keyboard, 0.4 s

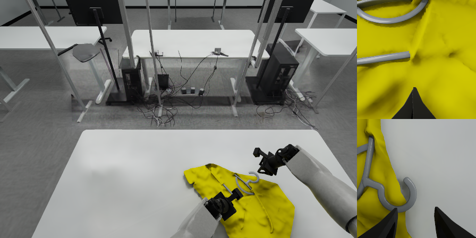R 437 865 453, -29 94 18, 52 0 86, 43. L 248 915 286, 57 76 32, 48 1 -88, 0. Base. Camera 959, 0 73 68, 100 0 0

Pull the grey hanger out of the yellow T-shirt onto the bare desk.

R> f13 k1 x1 L> a1 w2
